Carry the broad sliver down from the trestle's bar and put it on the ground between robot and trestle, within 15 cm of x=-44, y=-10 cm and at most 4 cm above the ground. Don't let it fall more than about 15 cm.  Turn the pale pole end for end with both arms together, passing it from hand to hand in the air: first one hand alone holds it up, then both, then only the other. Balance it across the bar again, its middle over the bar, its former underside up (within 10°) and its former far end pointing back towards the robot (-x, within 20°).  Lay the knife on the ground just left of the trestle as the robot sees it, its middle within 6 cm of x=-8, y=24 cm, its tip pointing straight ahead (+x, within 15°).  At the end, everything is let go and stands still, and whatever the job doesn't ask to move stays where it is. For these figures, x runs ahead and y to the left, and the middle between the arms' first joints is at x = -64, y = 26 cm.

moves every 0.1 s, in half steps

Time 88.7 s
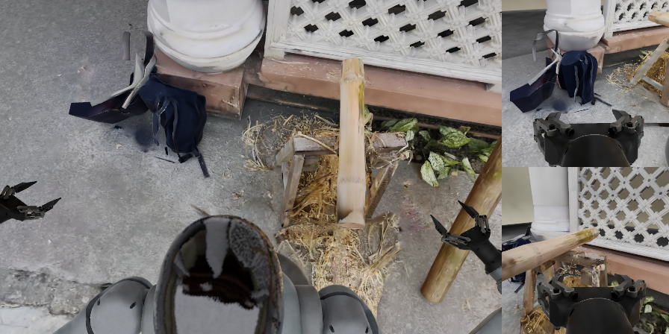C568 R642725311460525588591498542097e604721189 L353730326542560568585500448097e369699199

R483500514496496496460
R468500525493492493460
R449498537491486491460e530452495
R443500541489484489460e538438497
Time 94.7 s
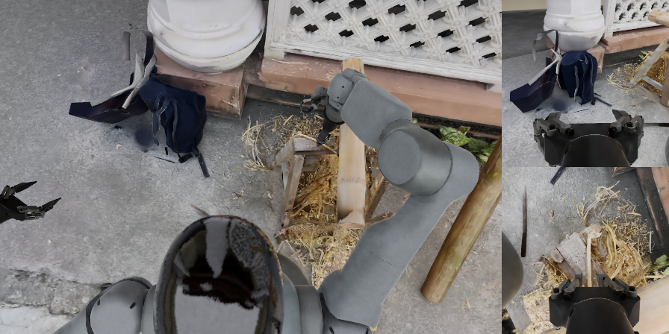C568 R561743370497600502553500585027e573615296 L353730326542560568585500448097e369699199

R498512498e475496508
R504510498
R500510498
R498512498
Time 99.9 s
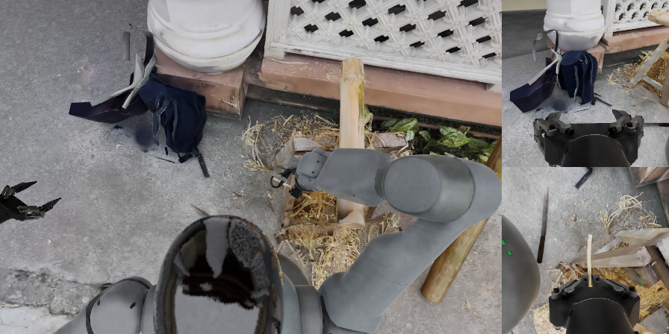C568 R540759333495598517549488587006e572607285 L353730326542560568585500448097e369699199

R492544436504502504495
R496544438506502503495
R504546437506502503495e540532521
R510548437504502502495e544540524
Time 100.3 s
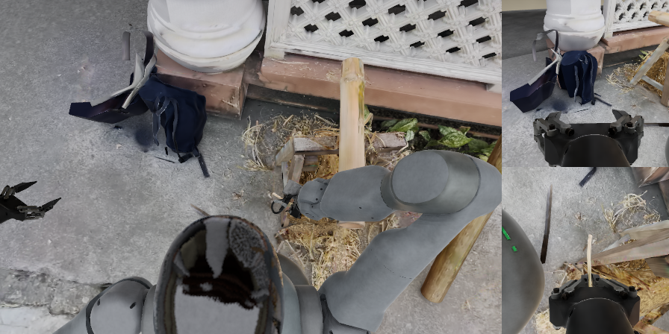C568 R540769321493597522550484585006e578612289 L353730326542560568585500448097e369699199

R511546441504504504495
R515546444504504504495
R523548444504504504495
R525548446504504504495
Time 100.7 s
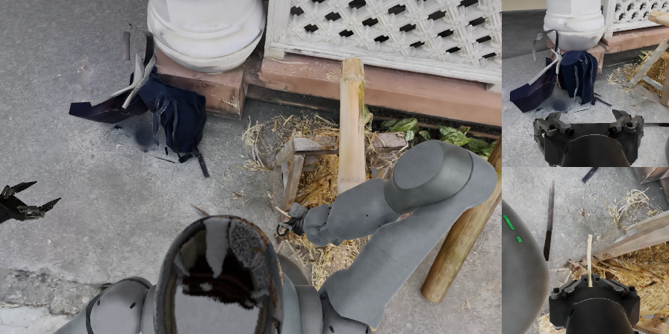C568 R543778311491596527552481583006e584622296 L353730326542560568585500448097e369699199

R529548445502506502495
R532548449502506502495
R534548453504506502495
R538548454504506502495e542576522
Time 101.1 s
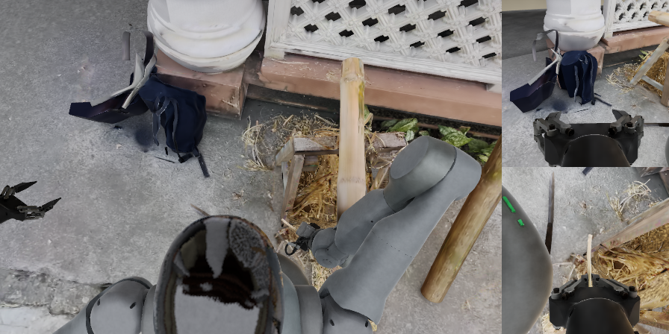C568 R548788302490594531554479581006e589636303 L353730326542560568585500448097e369699199

R540548456502506502495e547574512
R545548460502508502495
R549550467504508500495
R551550469502506500495
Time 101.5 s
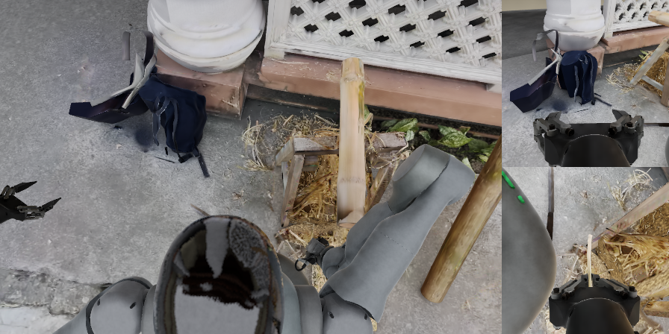C568 R556798294489594534557478579006e597651305 L353730326542560568585500448097e369699199

R552548473502506502495
R554548477504506500495
R556550477502506498495
R554550479502506500495e542546472
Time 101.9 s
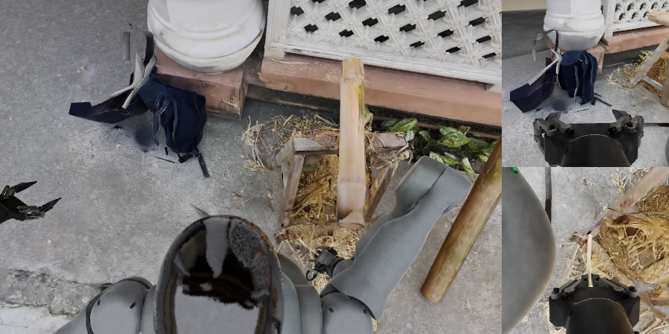C568 R565808288488593535560478577006e603663304 L353730326542560568585500448097e369699199

R557550485e543540468
R561550485500506500495
R559550489
R558550493
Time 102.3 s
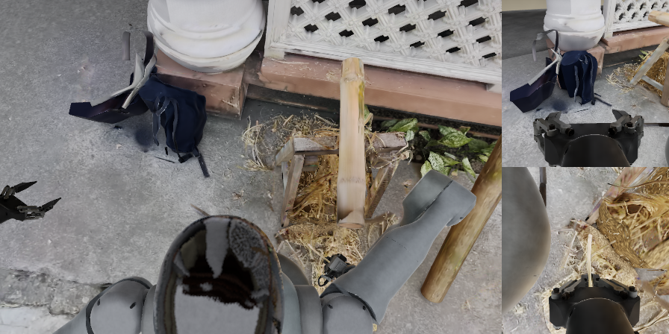C568 R575818284488593535562479576006e610671299 L353730326542560568585500448097e369699199

R558550493500504498495
R556550495e528528471
R554550501498502500495e526526472
R555552505
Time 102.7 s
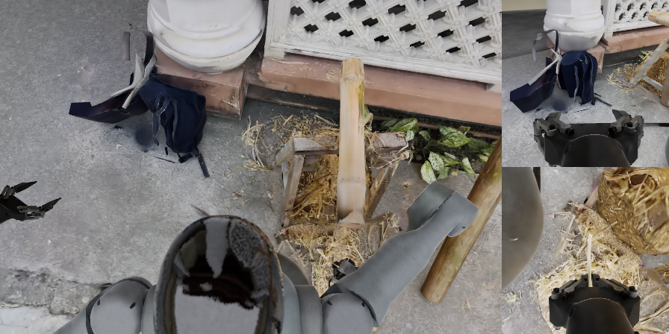C568 R585828281488594533563482575006e614677295 L353730326542560568585500448097e369699199

R555552511498502498495
R553554509
R550556516498500498495e514530481
R545554514496500498495e514528479
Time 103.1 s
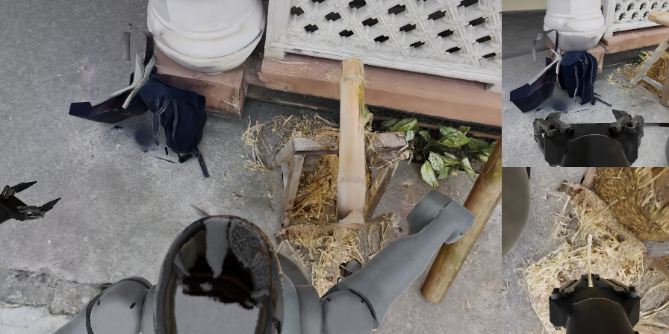C568 R595840281489595528563485576006e616684292 L353730326542560568585500448097e369699199

R532532519
R524528518500500498495
R517532513
R518530516500500498495
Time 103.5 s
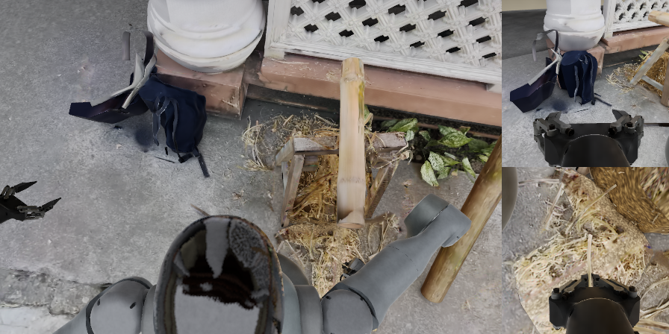C568 R599846282489596527563486576006e616688291 L353730326542560568585500448097e369699199

R513524513
R507514513e503508494
R505512512500500500495e505506491
R505514512
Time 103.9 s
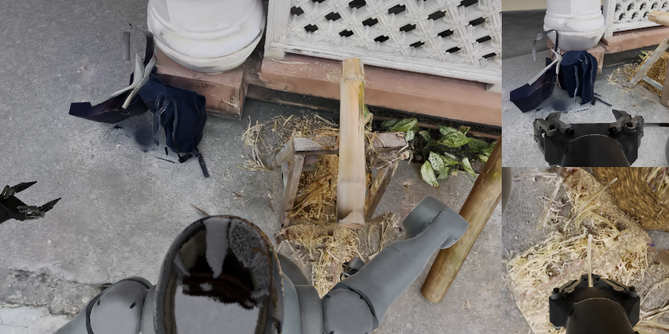C568 R600850282489596526563486577006e616691290 L353730326542560568585500448097e369699199

R507514511
R505514510
R505514510
R503514510
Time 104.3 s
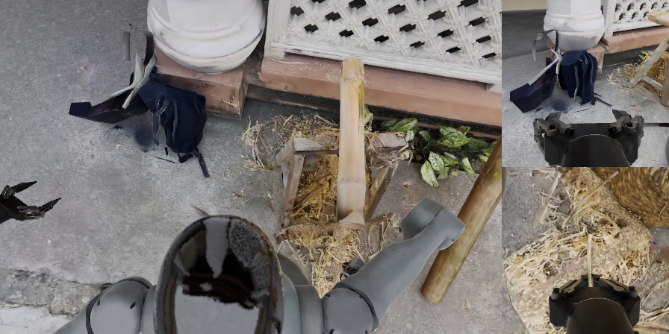C568 R601853282490596526563486576006e616693290 L353730326542560568585500448097e369699199

R503508510500500500525
R501502510500500500525
R503498512502500500520
R503498512502500500506
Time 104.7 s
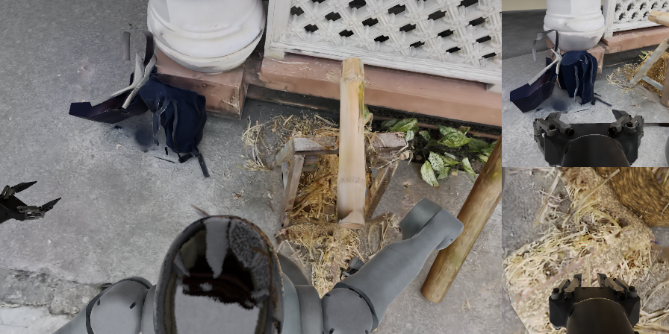C568 R601854282489596525563487577029e615694290 L353730326542560568585500448097e369699199

R503498510
R503500508
R503500506
R500500504
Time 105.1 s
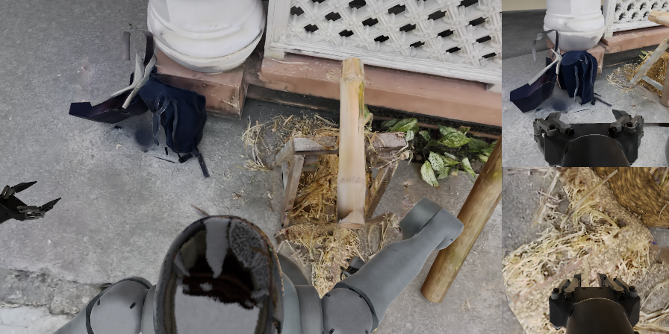C568 R601854283489596526563486577030e615693290 L353730326542560568585500448097e369699199

hold
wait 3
R503474506 L525502506500506500500
R505450510500502500500 L549504510500510498500
R507440511496506504540 L566504514498514498500e490470501
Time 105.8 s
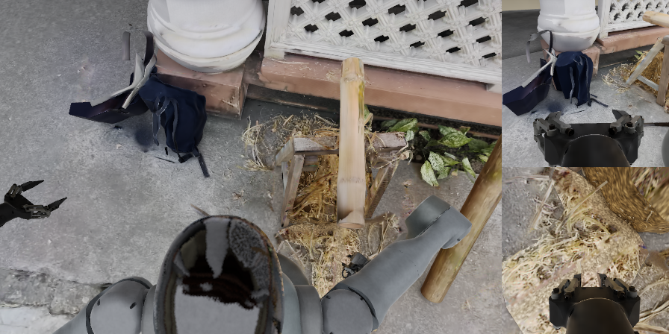C568 R602847287489596527564486576035e617687289 L359731327545560566583499444097e368698200

R509440511495508507540 L568504516498514498500e488460501
R518440522496510504540e523428470 L570506514498516500500
R516442523497510506537e523430466 L569508512498516498500
R516444527499512506525 L570506514498514498500
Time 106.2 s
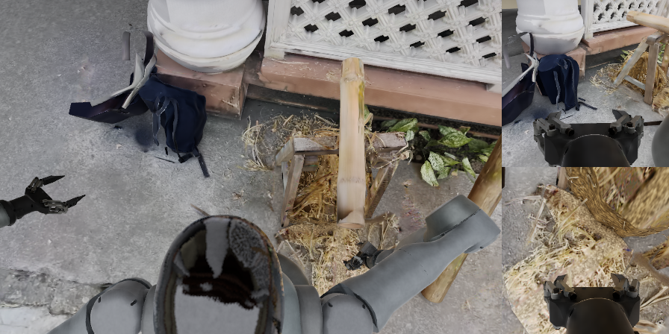C568 R605835293486596526569491572089e621672285 L373732330552561560577497436097e366693201

R518446526497512506513 L568506514500514498500e487474513
R516446527497510508500 L570504514500516498500e485470515
R519446528497510506500 L567510510498516500500
R519446528497510506500 L569508512498516498500
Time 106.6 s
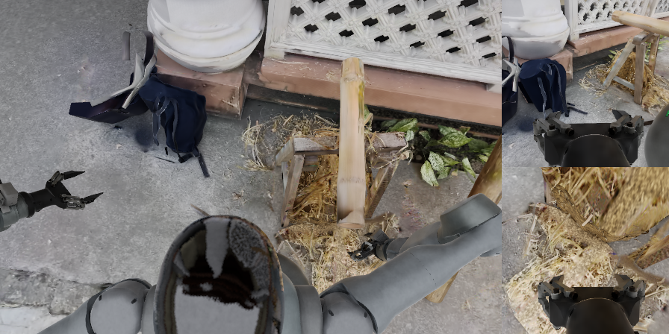C568 R608823300483595525575496566096e621660281 L386733333559560554569496428097e363689205

R517444529499510506500e503448472 L569508512498516498500
R517444529499510506500e503450470 L568506514500514498500
R514446527497512508500 L570506514500514498500
R514444527497512508500 L569506512500516498500e483482534
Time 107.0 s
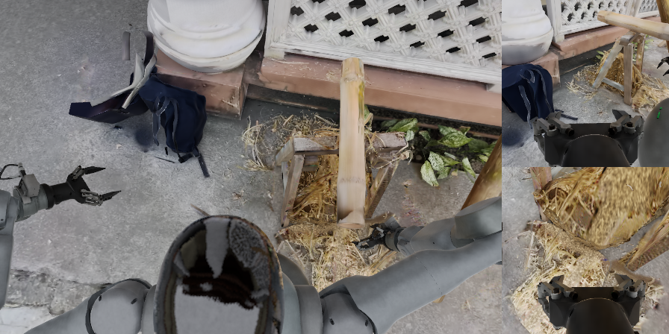C568 R610811307479594526580501560096e621650277 L400734336565560547562495421097e360688211

R519442530499510506500 L569506512500516498500e481482538
R521442530499510506500 L567510510498516498500
R519444530499510506500 L569510510498516496500
R519442530500510504500 L567508512500516498500
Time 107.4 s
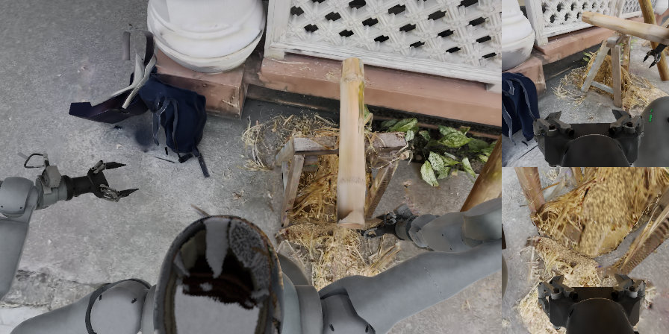C568 R613799315476593527584506553096e618641274 L413736338571559539552493415097e357685219

R517440529500510504500e492462475 L565508512500516498500
R514440527499510506500e492464475 L567508512500518496500
R512442527499510508500 L567510510500518498500
R517440529499510506500 L563510510502516498500
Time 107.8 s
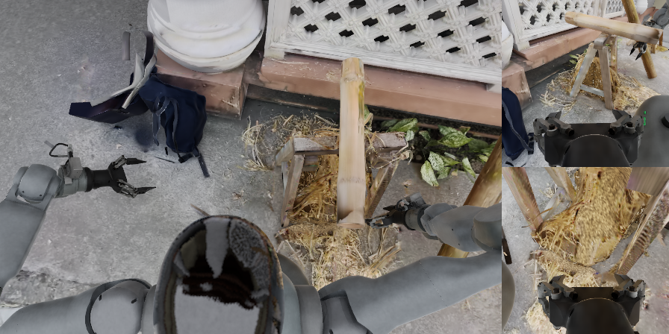C568 R615787321473592529588511547096e616634269 L427738341576557530541493409097e354682230

R517440529500510504500 L565508510502516496500
R513438529500510504500 L565510510502518496500
R510438525499510506500 L565508510502520496500
R510438527501510506500e490472475 L561508511502520496500
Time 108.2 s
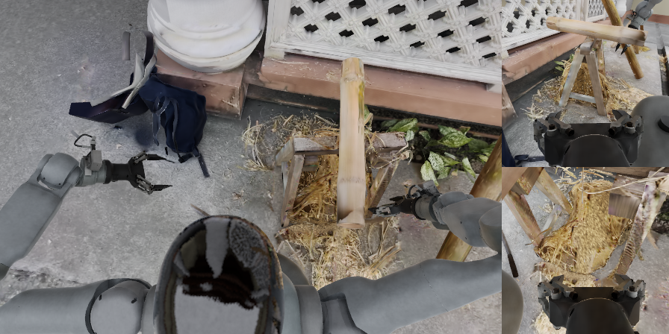C568 R616774327471590531590516540096e613627266 L441739343582554520528493404097e352679244

R512438527500510504500e490474473 L561504511504520496500
R508438527500510504500 L561496511504518496500
R507436530500510504500 L559486509506520495500
R506436526501510506500 L555474509506518495500
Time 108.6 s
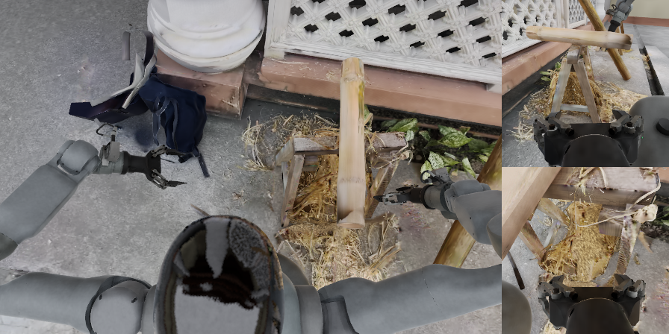C568 R617761333469589534592519533096e610622262 L454736345586550510514496401097e353675258

R506436526501510506500 L551468509506516497500
R504436526500512504500 L549460510506516497500
R503436528500512504500 L549454510506514495500
R498436526500510504500e486478477 L545452512506512497500
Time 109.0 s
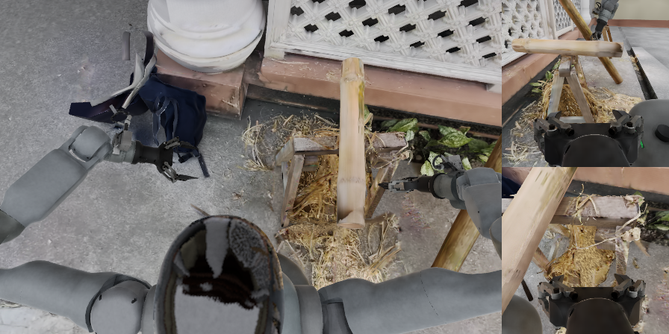C568 R617748338469588536594523525096e607616259 L465728346588548502503500400097e356672268

R496436526502510504500e486478475 L545452510506512497500
R491434531502512504500 L545450512506512497500
R490436527500512504500 L545452510504512498500
R485434529502510504500 L545450512504510500500
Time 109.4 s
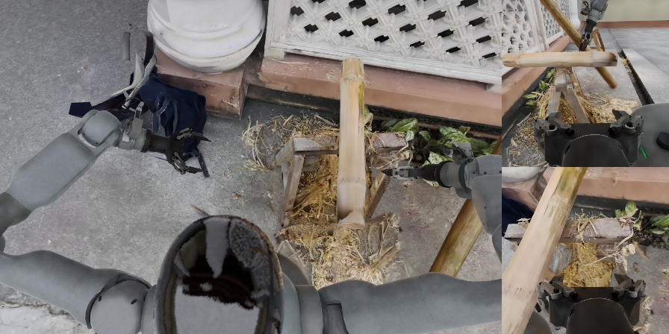C568 R615735344469586540595526517096e603612255 L474719348588547496494503400097e359668277

R485436529502512504500 L545452512504510500500
R476440528500512502500 L545450512504510498500
R472444529500514502500 L545452512504510500500
R462450529500514502500 L545452512504510500500
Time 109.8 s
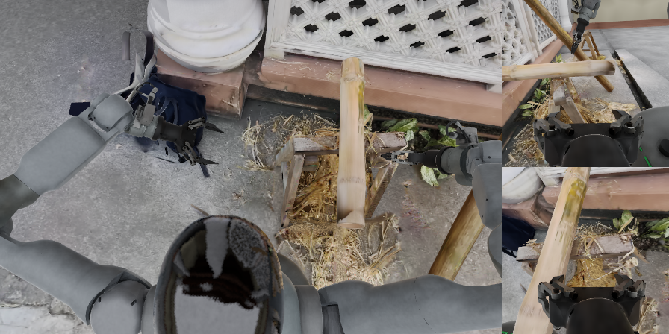C568 R611723351471585544596529507096e596606254 L484709350588547491487505401097e363664286

R456456528498514500500e437462518 L545450512504510498500
R446466529498514498500e422460529 L543452514502510500500
R446480525496514496500 L543454514502508500500
R461494510496508498500 L527470510
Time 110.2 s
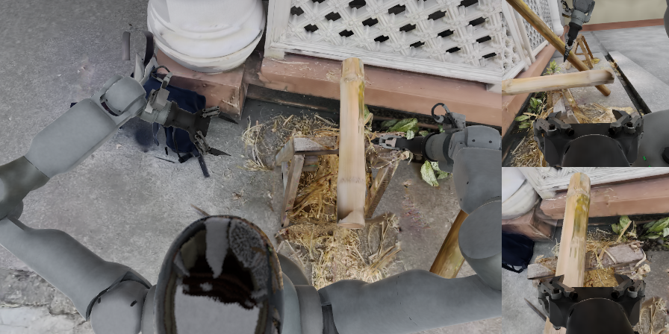C568 R602716357476585546596529496096e584600257 L493700352587546486480507402097e369660294

R466502507496506498500 L521478508502504500500
R465506509496508498500e450486525 L523474508502506500500
R461506510496506498500e452486524 L527470506502506500500
R472506504498504496500 L519478508
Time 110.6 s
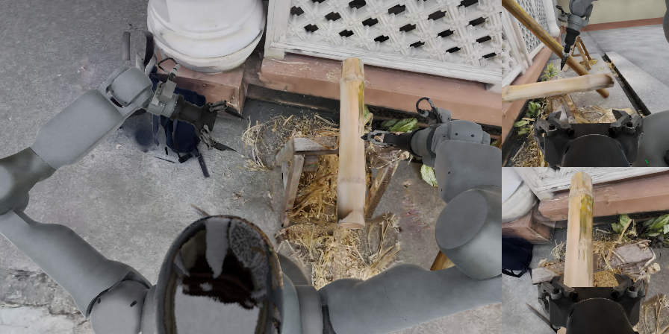C568 R595717360480586546596527490096e577598261 L498696353587546483477508403097e373658298

R476506502498502498500 L514484505502502498500
R480508502498502498500 L512486503
R484506501498504498500 L510488503500502500500
R484506499e507500493 L510488503
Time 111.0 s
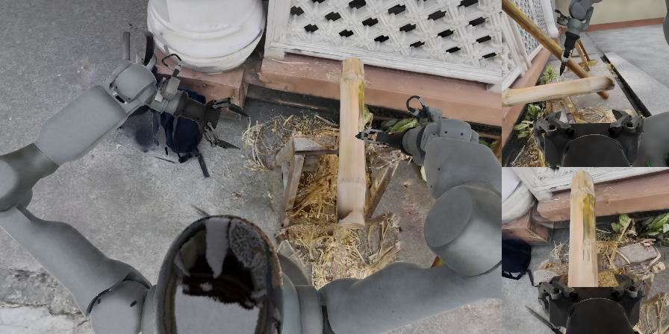C568 R592717361482587546596526488096e574597262 L500693353587546482476508403097e374657300

R486506499e515502491 L509488505500502500500
R482504502498502502500 L508490503
R484504501 L508490503502502500500
R490506499 L506490501
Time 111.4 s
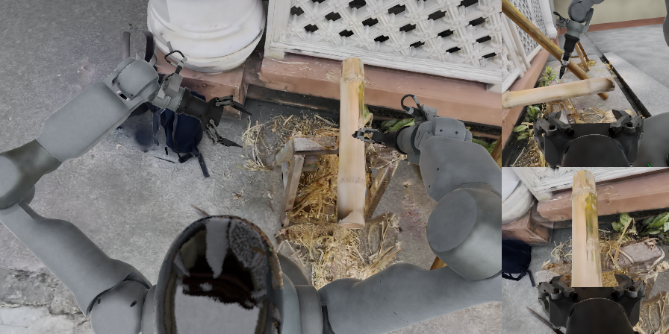C568 R590718361483587546596526487096e575597261 L501692354587546481475508404097e376656301

R496506496e511502493 L502494502
R498504498e513502491
R496500498
R498500498
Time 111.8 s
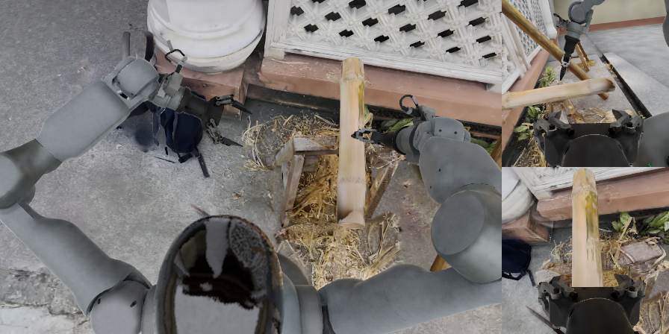C568 R589718361483587545596526486096e576597261 L502691354587546481475509404097e376656301

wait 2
R495518507
R489536517
R484554524
R484556528e537528535
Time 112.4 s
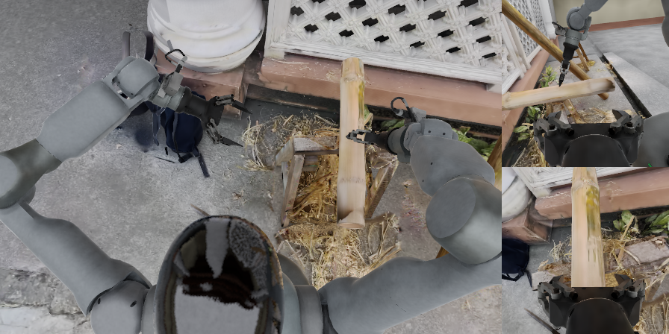C568 R588726365483588545596525486096e577600267 L502691354587546481474509404097e376656301

R490536519e539522515
R488526519
R492528521
R493530517e531522515
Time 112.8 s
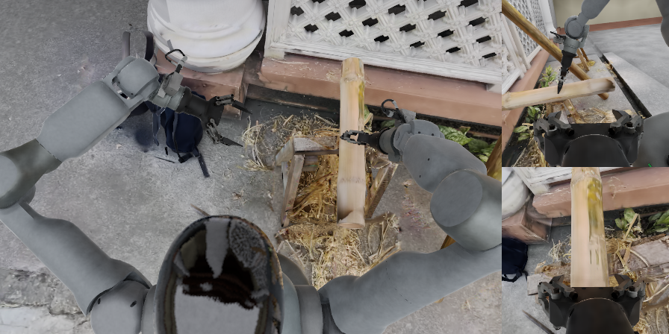C568 R586733368483588545596526486096e583604271 L502691354587546481474509404097e376656301

R495522514e539522505
R493512511
R495510509
R499510510
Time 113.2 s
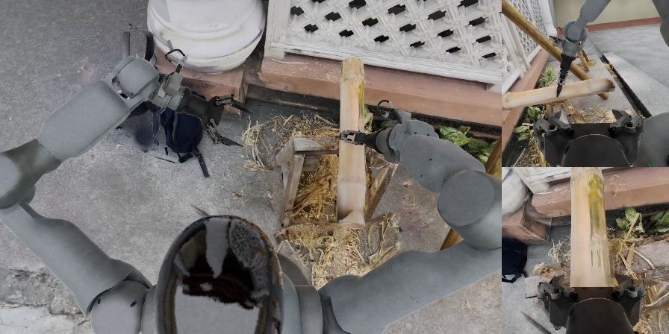C568 R585736369482588545596526487096e587607272 L502691354587546481474509404097e376656301

R499512510e534520499
R499512510e540522494
R493512511502498502500
R497512508
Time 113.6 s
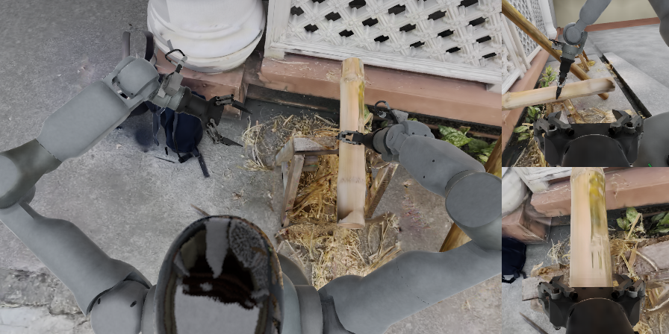C568 R584739371482588545596526487096e592609272 L502691354587546481474509404097e376656301

R499506506500500500460
R500500504500500500460e516508497
R500498504500500500460e516508495
R498498504500500502460
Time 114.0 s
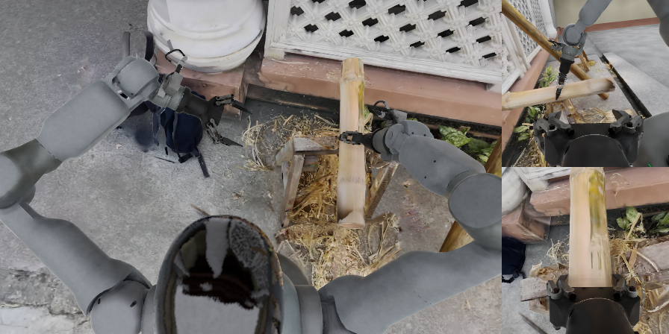C568 R584739371483588545596525487076e593611272 L502691354587546481474509404097e376656301

R498498502500500502460
R498498502502500500460
hold
hold
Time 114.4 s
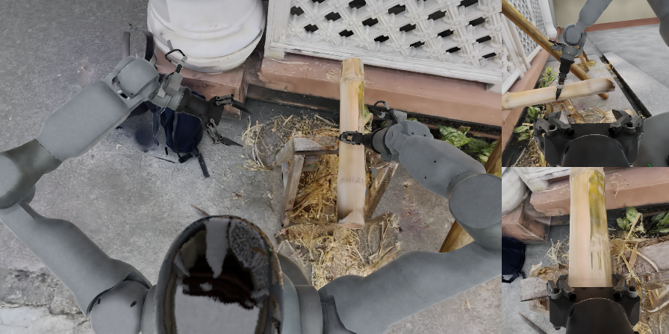C568 R584739371483588545596525487076e594611271 L502691354587546481474509404097e376656301

hold
hold
R496476498504498502490
R491454493507496505490
R484434483517492511490
